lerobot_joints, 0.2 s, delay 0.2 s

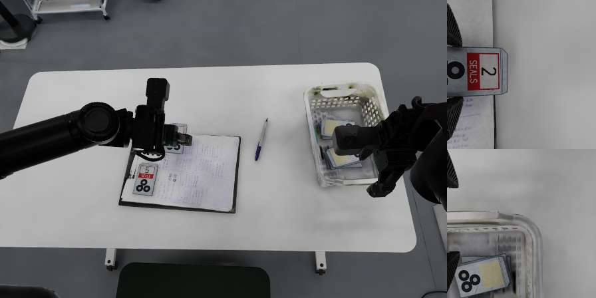R joints -46 -85 55 -98 1 9 77, 388 -489 139, -2 5 -100, 100 5 -1, 72. L joints -73 18 -92 -76 131 26 64, 521 -3 48, 34 -2 -94, -8 -100 0, 57. Camera 133 -214 858, 41 8 -91, 3 -100 -7
{"right_j1.pos": -46.3, "right_j2.pos": -84.7, "right_j3.pos": 55.1, "right_j4.pos": -97.7, "right_j5.pos": 1.0, "right_j6.pos": 8.7, "right_j7.pos": 76.6, "right_grip.pos": 76, "left_j1.pos": -73.5, "left_j2.pos": 18.4, "left_j3.pos": -91.9, "left_j4.pos": -76.3, "left_j5.pos": 131.2, "left_j6.pos": 25.7, "left_j7.pos": 64.3, "left_grip.pos": 61}

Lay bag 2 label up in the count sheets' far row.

{"right_j1.pos": -45.7, "right_j2.pos": -86.1, "right_j3.pos": 55.7, "right_j4.pos": -99.0, "right_j5.pos": 3.5, "right_j6.pos": 6.7, "right_j7.pos": 74.8, "right_grip.pos": 77, "left_j1.pos": -73.5, "left_j2.pos": 18.4, "left_j3.pos": -91.9, "left_j4.pos": -76.3, "left_j5.pos": 131.2, "left_j6.pos": 25.7, "left_j7.pos": 64.3, "left_grip.pos": 45}
